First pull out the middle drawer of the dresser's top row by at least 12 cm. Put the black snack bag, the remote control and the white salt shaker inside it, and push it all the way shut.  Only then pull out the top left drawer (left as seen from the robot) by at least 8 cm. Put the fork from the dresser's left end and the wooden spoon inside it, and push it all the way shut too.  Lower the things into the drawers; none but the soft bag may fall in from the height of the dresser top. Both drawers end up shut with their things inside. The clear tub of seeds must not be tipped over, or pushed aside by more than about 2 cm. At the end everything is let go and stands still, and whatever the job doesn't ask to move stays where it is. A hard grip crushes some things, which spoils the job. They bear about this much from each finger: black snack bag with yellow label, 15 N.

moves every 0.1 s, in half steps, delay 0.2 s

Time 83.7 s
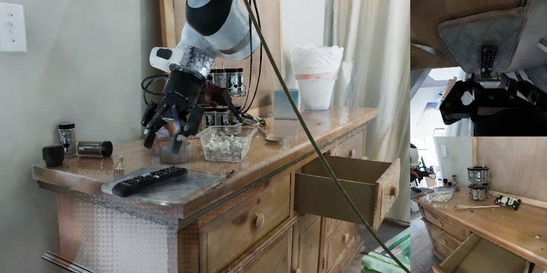C511 R476546446468587462576500435075e596428454

R505496502
R505496502
R505496502
R505498502
R505498502
R505500502
R504500500
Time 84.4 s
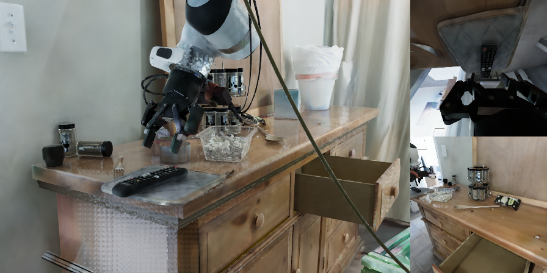C511 R476545445468586462576500435075e596428454

R504502500
R504502500
R504502500
hold
hold
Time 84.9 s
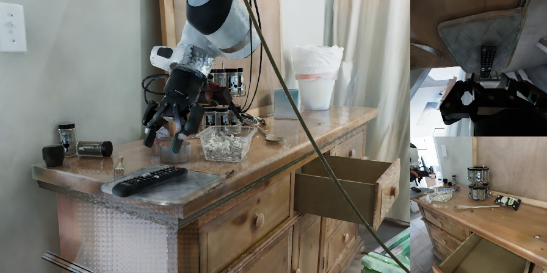C511 R477545446468587462576500435075e596428453

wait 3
R494528490
R490554480500498500500
R483570472
R471580470
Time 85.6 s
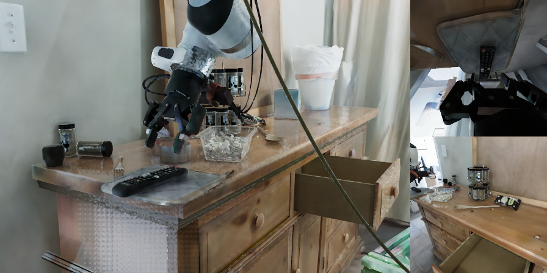C511 R477546445468587461577499436075e596428453

R463578471
R459574471
R458552480
R461532487
